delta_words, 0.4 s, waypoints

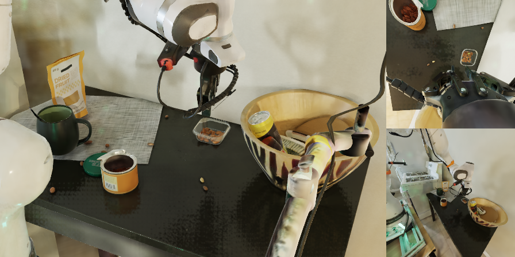R 38 607 1040, -2 99 15, 27 -14 95, 38. Camera 761, 0 54 84, 100 0 0

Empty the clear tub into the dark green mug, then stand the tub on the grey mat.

R right 1 down 13 away 13 tipaway 2 cw 8 tipleft 2 open 1
